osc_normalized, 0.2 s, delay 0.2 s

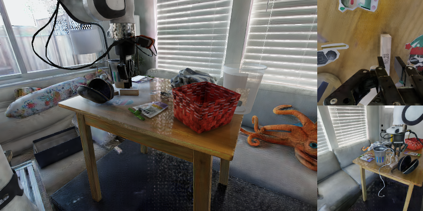R 448 126 46, 0 0 -100, -77 -64 0, 24. Camera 102 -429 226, 62 68 -39, 73 -68 -2

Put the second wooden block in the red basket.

[0.000, 0.000, 0.000, 0.000, 0.000, 0.000, 0.46]
